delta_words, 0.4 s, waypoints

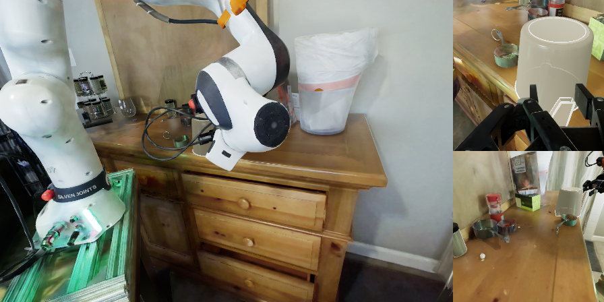R -61 255 616, -34 38 86, 92 -2 38, 45. Camera 347, -4 45 89, 100 10 0

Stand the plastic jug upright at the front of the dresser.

R right 20 down 40 near 4 tipaway 31 ccw 1 tipleft 15 close 1
